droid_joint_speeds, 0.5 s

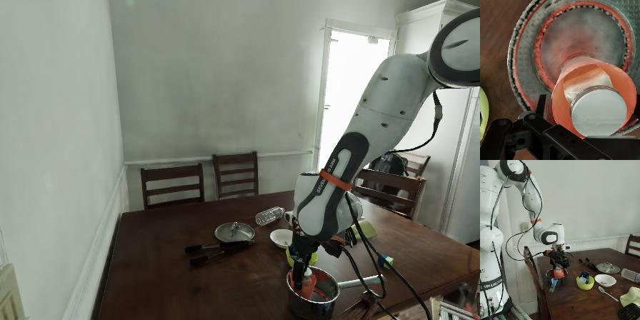R joints 3 13 -8 -151 11 164 -24, 423 -50 79, 0 0 -100, -18 98 0, 89. Camera 203 567 598, 59 -77 -22, -79 -61 2

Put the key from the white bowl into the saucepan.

[0.05, -0.28, -0.10, -0.05, -0.19, -0.22, 0.15, 0.00]
